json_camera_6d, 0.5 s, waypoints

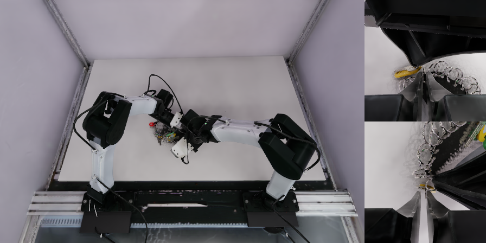R 56 61 894, -26 26 93, -69 -73 1, 3. L 29 51 900, 86 51 10, -47 84 -26, 2. Camera 853, -3 -49 -87
{"right": {"position": [0.056, 0.061, 0.894], "rotation": [-0.679, 0.634, -0.370, -0.686, -0.728, 0.010], "gripper": 0.003}, "left": {"position": [0.029, 0.051, 0.900], "rotation": [0.215, -0.175, -0.961, -0.471, 0.843, -0.259], "gripper": 0.002}}

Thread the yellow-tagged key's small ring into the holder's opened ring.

{"right": {"position": [0.059, 0.060, 0.895], "rotation": [-0.683, 0.632, -0.366, -0.681, -0.732, 0.009], "gripper": 0.000}, "left": {"position": [0.029, 0.050, 0.900], "rotation": [0.214, -0.173, -0.961, -0.471, 0.844, -0.257], "gripper": 0.000}}
